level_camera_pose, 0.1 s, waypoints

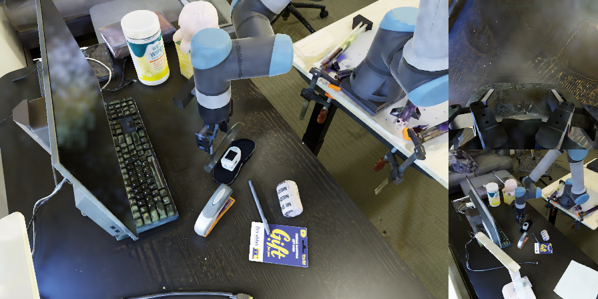R -31 634 469, 0 100 0, 49 0 87, 70. Camera 718, -1 82 57, 100 2 0
R492659367500600500549500587070

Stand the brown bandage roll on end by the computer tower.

R498661364500600500549500587071
